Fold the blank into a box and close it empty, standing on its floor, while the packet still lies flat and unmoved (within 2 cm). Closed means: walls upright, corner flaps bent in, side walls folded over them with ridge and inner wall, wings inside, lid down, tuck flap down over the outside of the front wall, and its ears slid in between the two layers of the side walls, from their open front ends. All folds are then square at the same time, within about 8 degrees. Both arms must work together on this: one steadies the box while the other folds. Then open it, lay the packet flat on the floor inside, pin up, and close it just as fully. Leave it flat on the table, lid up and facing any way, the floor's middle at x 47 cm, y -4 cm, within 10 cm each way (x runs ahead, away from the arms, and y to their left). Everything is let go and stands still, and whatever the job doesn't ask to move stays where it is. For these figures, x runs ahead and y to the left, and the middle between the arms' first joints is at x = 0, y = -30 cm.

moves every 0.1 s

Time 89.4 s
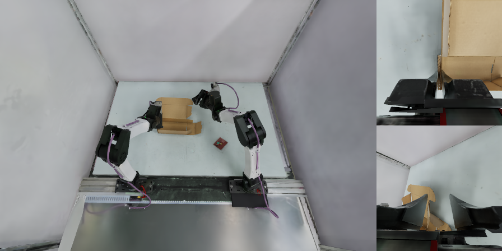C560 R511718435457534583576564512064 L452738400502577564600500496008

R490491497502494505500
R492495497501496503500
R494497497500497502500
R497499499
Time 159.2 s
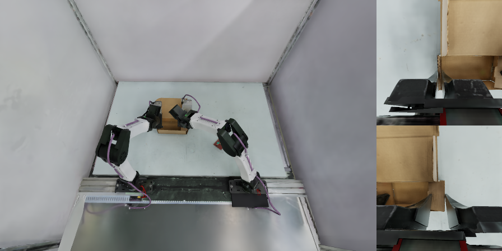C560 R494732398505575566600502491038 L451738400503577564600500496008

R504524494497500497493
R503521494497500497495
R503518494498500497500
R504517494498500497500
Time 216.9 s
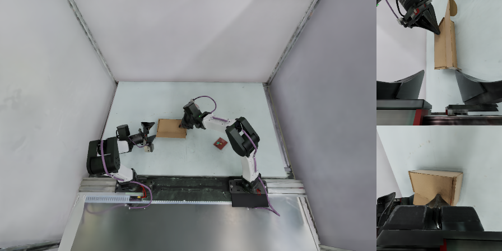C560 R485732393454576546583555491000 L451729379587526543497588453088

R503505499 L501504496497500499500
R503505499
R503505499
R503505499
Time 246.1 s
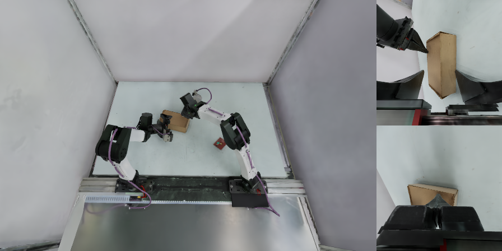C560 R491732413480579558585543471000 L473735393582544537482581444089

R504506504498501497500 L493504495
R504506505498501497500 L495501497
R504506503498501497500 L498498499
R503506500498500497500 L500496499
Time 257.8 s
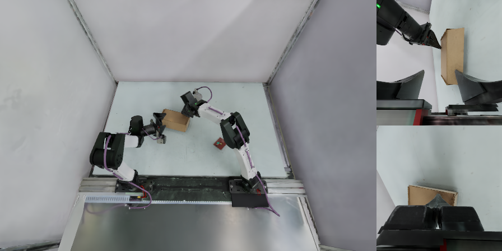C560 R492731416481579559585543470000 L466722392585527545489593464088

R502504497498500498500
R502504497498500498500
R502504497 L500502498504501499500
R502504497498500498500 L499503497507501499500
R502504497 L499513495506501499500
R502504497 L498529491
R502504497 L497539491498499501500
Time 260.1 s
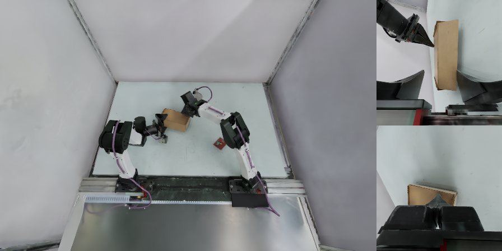C560 R492731416481579559585543470000 L467733397586527544489593465088

R501504496 L502498501
R501504496 L502499501
R501504496 L502499501
R501504496 L502499501
R501504496 L502499501
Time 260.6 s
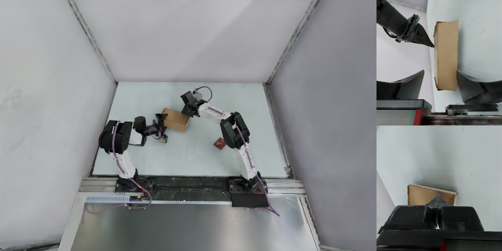C560 R492731416481579559585543470000 L468732397586527544489593465088

R501504496
R501504496
R501504496
R501504496
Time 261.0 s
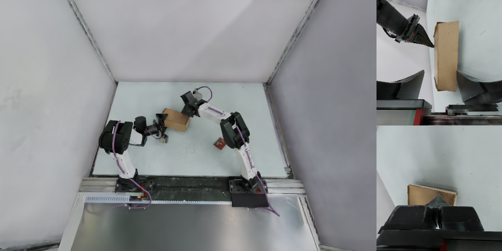C560 R492731416481579559585543470000 L468732397585527544489593464088

R501504496 L499498499
R501504496 L499497498
R501504496 L499495496
R501504495 L498494495
R500504495 L498495494
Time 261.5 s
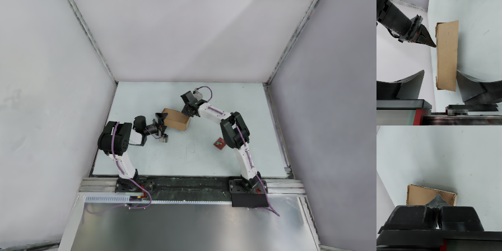C560 R492731417482578559585543470000 L468730398585526545489593465088

R499503494 L498497493
R499503494 L498498492
R499503494 L497499491
R499503495 L497502491
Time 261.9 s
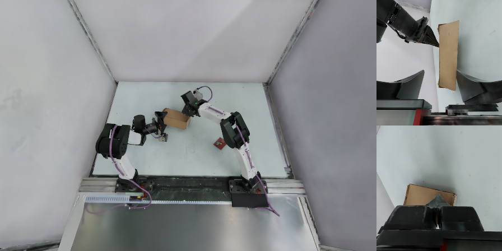C560 R493731417483579559585542469000 L468726398585525546490594468088

R499503495 L498507491497500501500
R499503495 L498511492496500501500
R499502495 L498513492496500501500
R499502496 L498513492496500501500
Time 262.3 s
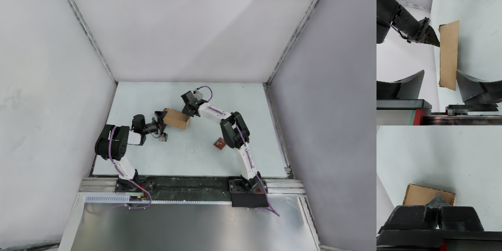C560 R493732417483579559585542469000 L468725397585525546490594468088

R499502496 L498512492496500501500
R499502496 L498512493496500501500
R499503497 L498509495
R500502497 L498505497
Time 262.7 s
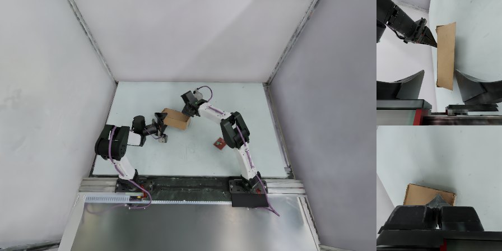C560 R493732417482579559585542469000 L468727396585527545489593465088

R500502497 L499503499
R500502497 L499502500
R500503497
R500502497
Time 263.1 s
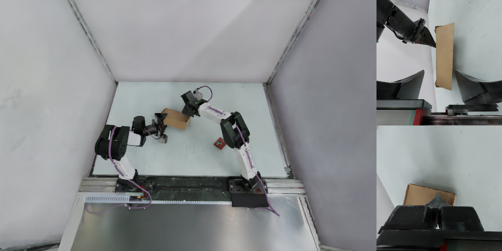C560 R493732417482579559585542469000 L468728395585527545489593465088

R500502497 L500501502
R500502497 L501501504
R500503497 L501500505
R500503497 L501498506
R500502497 L501497506
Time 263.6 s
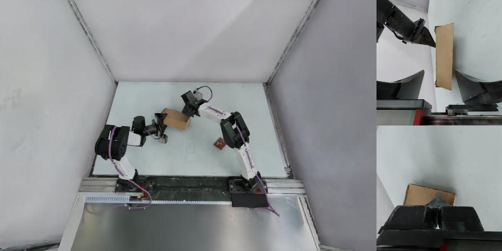C560 R493732417482579559585542469000 L468728395585527545489593465088

R500502498 L501495507
R499502495 L501494507
R498502493 L501493508
R497501491 L501492508
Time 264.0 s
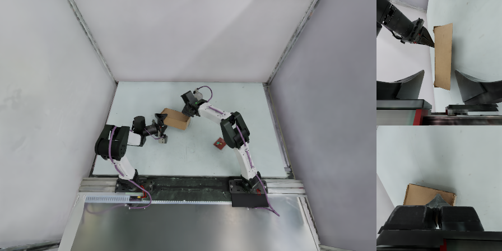C560 R493732417482579559585542469000 L468729395585528544489592463088

R497501489 L501492508
R496501486 L500491506503500499500
R496502483 L500492503
R496502484 L499495500
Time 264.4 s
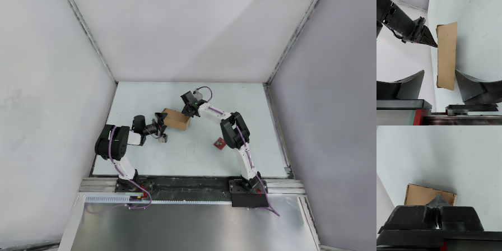C560 R493731416483579559585542469000 L468728396585528544489592464088

R497502486 L500496498
R497502488 L500496499
R497502488 L500496498
R497502488 L500496498
R497502488 L500496498
R497502488 L501496498
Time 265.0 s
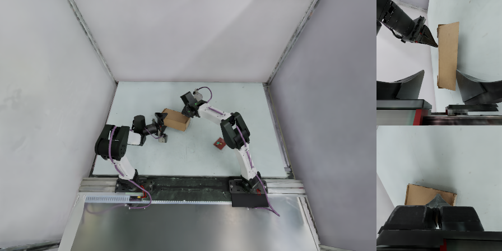C560 R492731415483579559585542469000 L468728396585528544489592464088

R497502488 L500496498
R497502488 L501496498
R497502488 L500496499
R497502488 L501497499
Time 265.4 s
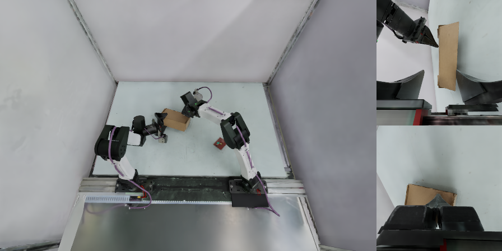C560 R492731415483579559585542469000 L468727395585527545489593465088

R497502488 L500498500
R497502488
R497502488
R496502486
R496502484
R495501482 L501499499
R494501480 L501499497
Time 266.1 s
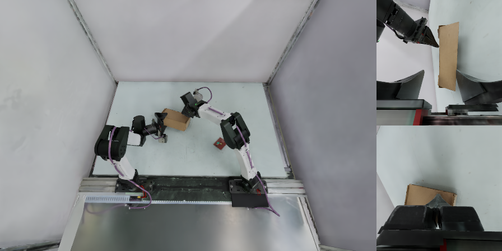C560 R493731415484578560585542468000 L468727395585527545489593465088

R494501478 L500499496
R494502476497498500500 L499499495
R494502478497498500500 L499500495
R494502479497498500500 L499501495
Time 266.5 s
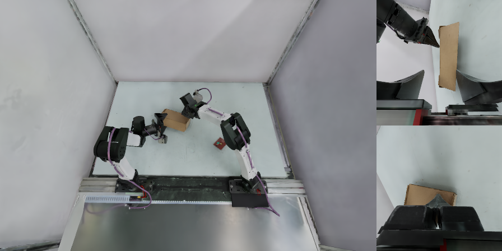C560 R493731414485578561585542468000 L468726394586526544489593466088

R494502481497497500500 L499501497
R494502482497497500500 L499501498
R494502482497497500500
R494502482496497500500 L499502500
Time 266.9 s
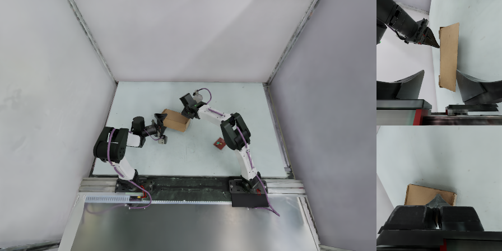C560 R493731414485578561585542468000 L468726393586526544489593466088

R494502482496497500500 L499502500
R494502482497497500500 L499502500
R494502482497497500500 L499502500
R494502482497497500500 L499502500
R494502483496497500500 L499502500
R494502482496497500500 L499502500
R494502482496497500500 L499502500
R494502482496497500500 L499502500
R494502482497497500500 L499502500
R494502482496497500500
R494502483496497500500
R494502483496497500500
R494502481497497500500 L499501499
R493501480497498501500 L499501497
R493501479497497500500 L498500495
R493501479497497500500 L498497495
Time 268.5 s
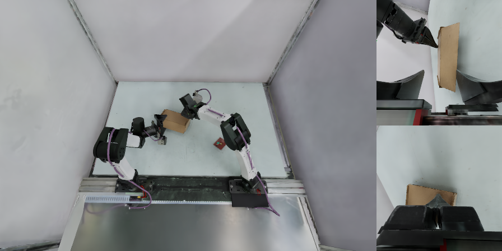C560 R492731413485578561585541468000 L467728392586527544489592463088

R493501480497497500500 L498494495
R494501480497498501500 L499492496501500500500
R494501481497498501500 L499491497502501500500
R494501482497497501500 L500490498
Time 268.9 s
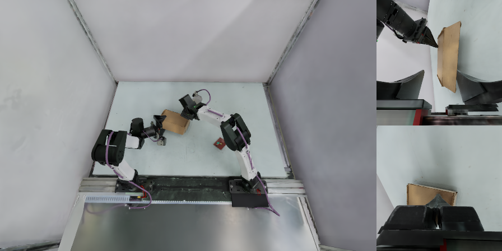C560 R491731411485579560585541468000 L466726391585528544489592463088

R495501483497497500500 L501492499503501500500
R496499488 L502496499
R498499491 L502500499
R498499491 L502501499
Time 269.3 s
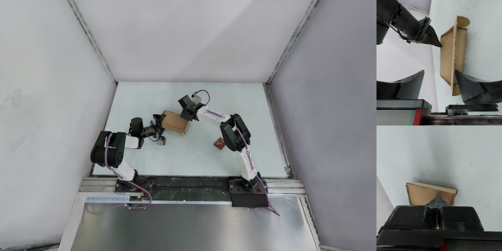C560 R491732410484579559586541469000 L466724391585526545489593465088

R498499491 L502501499
R498499491 L502501499
R498499491 L502501499
R498499491 L502501499
R498499492 L502501499
R498499491
R498499491
R499499492 L500508492495504500460
R499499493 L500513487492508501460
R499499493 L500517483490510501467
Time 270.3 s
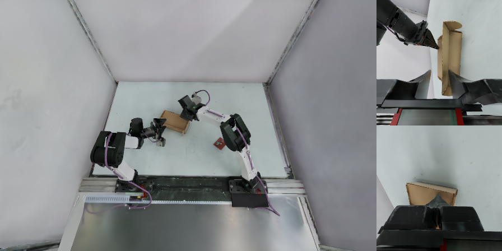C560 R491732410484579559586541469000 L466727388587529540487591461049

R499499493 L500511488493509500495
R499499495 L499506491494508500500
R500500495 L498505493494508499500
R500499496 L496505493494507499500
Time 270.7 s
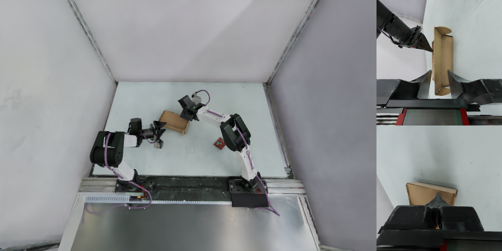C560 R491732410484579559586541469000 L465730385589531532484589457045

R500500496 L496503497495506499500
R500500496 L496502500496505499500
R500500496 L496500504497504499500
R500500496 L494501505497503499500
